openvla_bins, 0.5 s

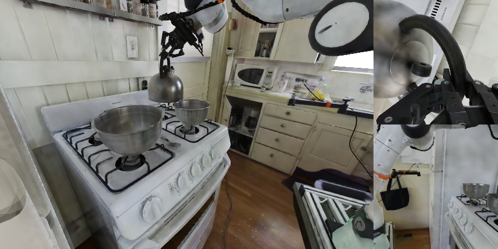R -114 -333 729, -71 52 48, -67 -71 -21, 18. Camera 331, 4 -90 -43

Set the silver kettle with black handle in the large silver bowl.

128 128 128 128 128 128 0
